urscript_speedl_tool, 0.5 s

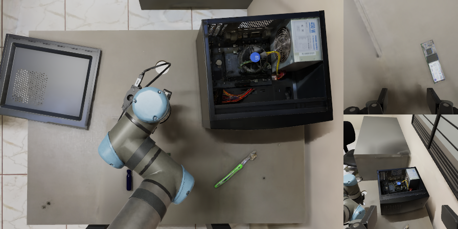R 171 166 -309, 19 57 80, 98 -11 -15, 88. L -40 785 25, 0 100 -1, 42 1 91, 57. Camera 842, 0 100 2, 100 0 0

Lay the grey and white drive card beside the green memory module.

speedl(in_tool([0.000, 0.000, 0.000, 0.00, 0.00, 0.00]), a=5) # right
rq_move(0) # right
speedl(in_tool([0.037, 0.076, 0.037, 0.00, 0.00, -0.50]), a=5) # left
rq_move(91) # left
